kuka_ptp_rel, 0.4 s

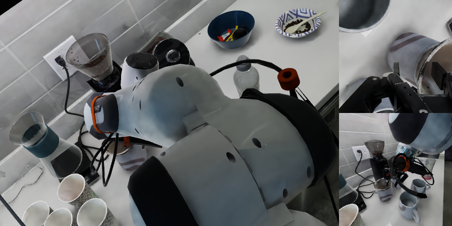R joints 12 16 32 -120 22 145 15, 424 473 101, -9 42 -90, -16 89 43, 50. Camera -1 -1 846, 54 39 -75, 23 -92 -31

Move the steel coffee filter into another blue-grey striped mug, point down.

PTP_REL {A1 -0.03, A2 0.07, A3 0.04, A4 0.08, A5 -0.17, A6 0.01, A7 0.21}
GRIP(10.1)
